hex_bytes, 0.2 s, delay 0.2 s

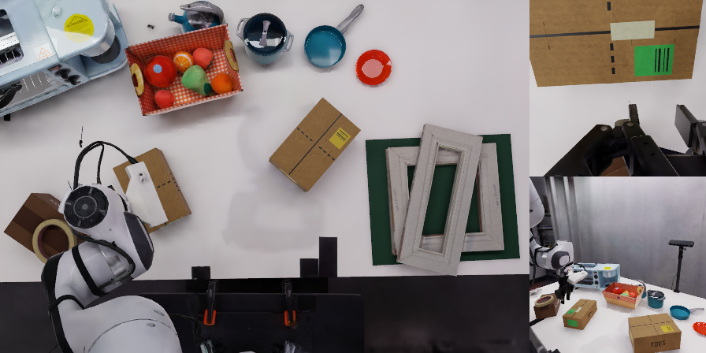R -316 1024 -41, -13 99 -9, 40 -3 -92, 40. Camera 1165, 2 100 6, 100 -2 0

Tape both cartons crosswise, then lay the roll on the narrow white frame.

6A57A886C8016B28448BA
